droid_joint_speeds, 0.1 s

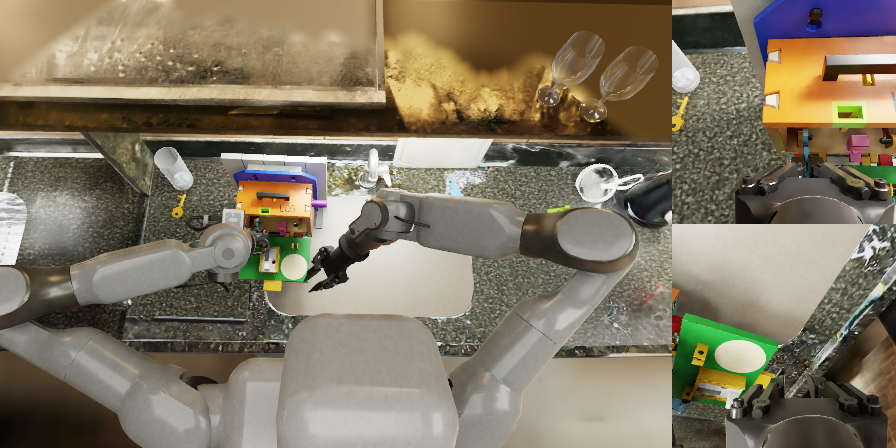R joints 56 52 -100 115 -113 12 41, 272 46 152, -30 55 -78, -90 -43 4, 28. L joints -52 -30 92 -132 -147 14 -67, 408 184 144, 46 -2 -89, -3 -100 0, 6. Camera 50 -5 1217, 33 -1 -94, 1 -100 1

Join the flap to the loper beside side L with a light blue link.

[0.00, 0.00, 0.00, 0.00, 0.00, 0.00, 0.00, 0.68, 0.01, 0.02, 0.02, -0.02, 0.03, 0.00, 0.01, 1.00]
